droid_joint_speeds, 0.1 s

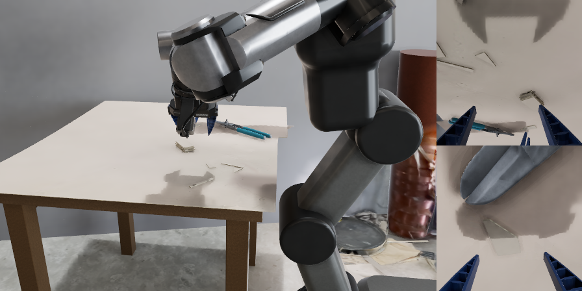R joints -40 -84 67 -81 83 -32 -102, 403 -434 37, 33 11 -94, -28 96 1, 72. L joints -62 41 -61 -109 -110 -67 103, 321 -34 121, 1 -41 -91, 100 3 0, 69. Camera 113 1011 483, 13 -92 -36, -99 -14 0

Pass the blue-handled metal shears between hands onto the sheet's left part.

[-0.13, -0.38, 0.20, -0.79, 0.92, -0.05, 1.66, 0.29, 0.00, 0.00, 0.00, 0.00, 0.00, 0.00, 0.00, 0.31]
